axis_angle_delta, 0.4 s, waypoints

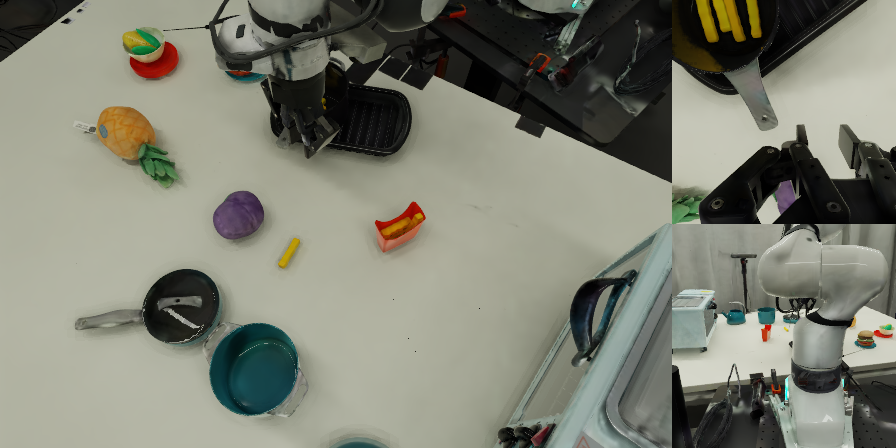R 649 -10 116, 1 -1 -100, -2 100 -1, 33. Camera 890 335 665, -30 -34 -89, -74 68 -1

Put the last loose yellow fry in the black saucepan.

position: 8.4 6.3 -4.4; rotation: 0.06 0.06 1.00 14.6; gripper: 3.2
